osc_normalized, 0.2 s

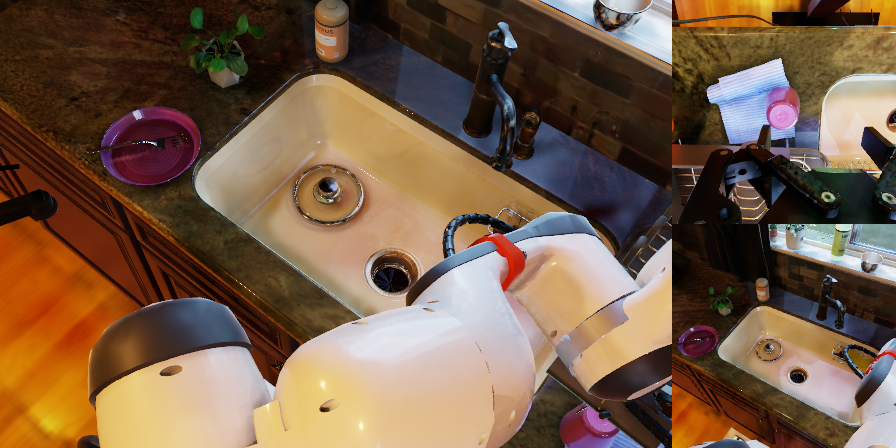R 345 -203 210, 1 1 -100, -1 100 1, 90. Camera -97 -155 1084, 40 35 -85, 66 -75 0

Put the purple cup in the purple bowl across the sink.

[0.045, -0.061, -0.132, -0.005, -0.003, 0.018, -1.00]
